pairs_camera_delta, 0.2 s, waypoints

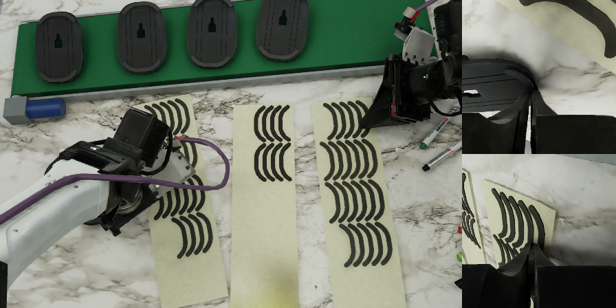R 227 -59 911, -59 10 80, 81 13 58, 0. L -199 93 885, -14 18 97, 60 80 -6, 5. Camera 852, -9 -38 -92

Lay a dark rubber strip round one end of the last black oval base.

R: position x=+4 y=+9 z=+7 rotation rx=-1.6 ry=+2.1 rz=-0.1 | L: position x=-2 y=+0 z=+0 rotation rx=-0.2 ry=-0.3 rz=+0.2 grip=-5
